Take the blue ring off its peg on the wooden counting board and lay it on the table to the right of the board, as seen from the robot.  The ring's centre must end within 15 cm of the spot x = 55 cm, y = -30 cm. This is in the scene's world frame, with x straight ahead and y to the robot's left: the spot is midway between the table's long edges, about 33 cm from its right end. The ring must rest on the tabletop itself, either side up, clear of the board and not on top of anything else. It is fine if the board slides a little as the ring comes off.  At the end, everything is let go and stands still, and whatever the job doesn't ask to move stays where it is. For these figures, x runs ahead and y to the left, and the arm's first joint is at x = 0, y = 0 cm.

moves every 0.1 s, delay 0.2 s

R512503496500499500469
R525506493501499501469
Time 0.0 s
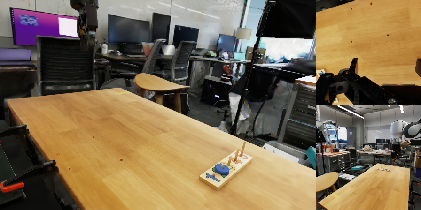C518 R452515405512597481453522585084e377406328

R538510489502498501471
R548513486502497502482
R552514485502496502491
R540511490501496501500
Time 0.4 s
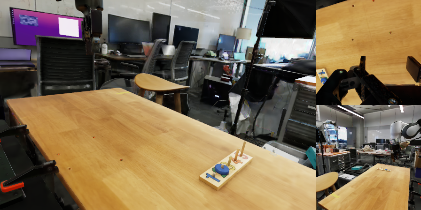C518 R457517403511598483452521585057e379406329

R540510492501496501500
R541509493501496501500
R547510491501495501500
R540508492501496501500
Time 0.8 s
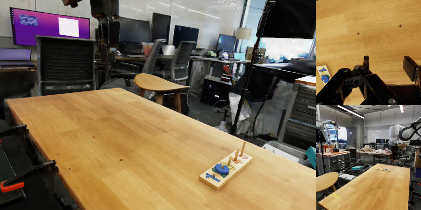C518 R468521399510598485450518585052e385405332

R542510492501496501500
R544511492501496501500
R549512490501496501500
R541510492501496501500
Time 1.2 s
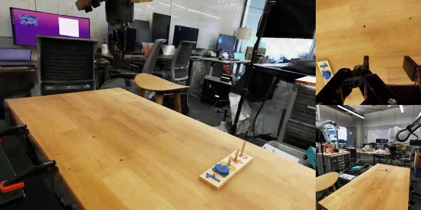C518 R478524396509599487448516584052e391405335

R543511492501496501500
R545512492501496501500
R549513490502496501500
R541511492501496500500
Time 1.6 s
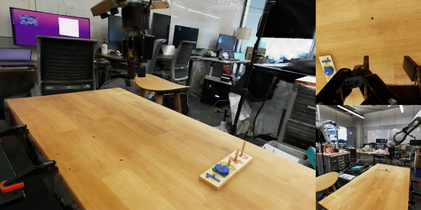C518 R489527392507599488445514583052e399406338

R542513492502496501500
R543514493502496501500
R548515491502496502500
R539512494502497502500
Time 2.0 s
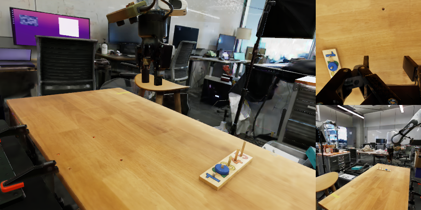C518 R500531389507599490443512581052e407408341

R541514494503497502500
R542516494503497501500
R547517493503496501500
R539514494503497501500
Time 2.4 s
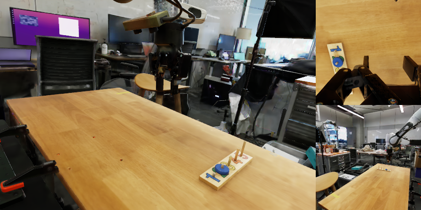C518 R511535385506599491440511580052e415410344

R541516494503497502500
R542518494503497502500
R547520493503496502500
R539517494502497501500
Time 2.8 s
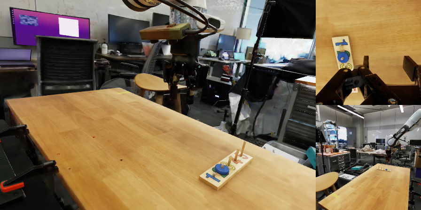C518 R521539382504600493438508578052e423414346

R540520494503497501500
R541522494503497501500
R545524493503497501500
R538520494503497501500
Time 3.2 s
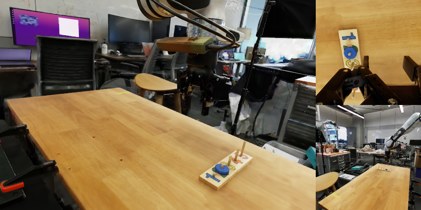C518 R531545379503600494436506577052e432419347

R537525495503497501500
R534527496503497502500
R533527498503497501500
R531525498503497501500
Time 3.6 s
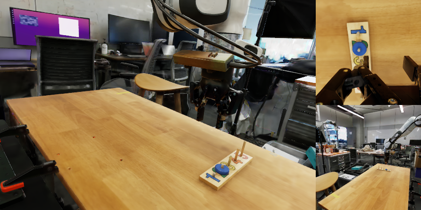C518 R540552376502600496434504575052e441425348

R524518501503497501500
R519516502503498501500
R514514503503498500500
R511513504503499500500
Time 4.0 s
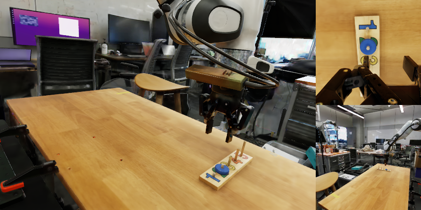C518 R546559374500600497433502574052e447432348

R509511503
R509510503
R509509503502498500500
R509509503503498500500
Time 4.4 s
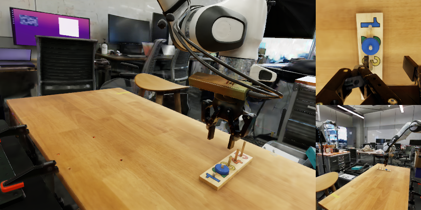C518 R548563373500600498432502574052e450435349

R509509503503498500500
R508507503
R508504502
R507501503
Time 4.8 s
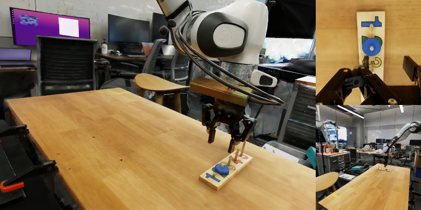C518 R549566373499600498432501573052e452437349

R506500503
R505499504
R505499503
R504499502
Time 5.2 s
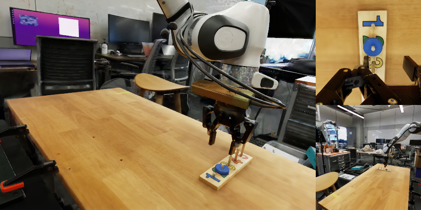C518 R549567373499600498431501573052e452438349

R503500501
R502501501
hold
hold
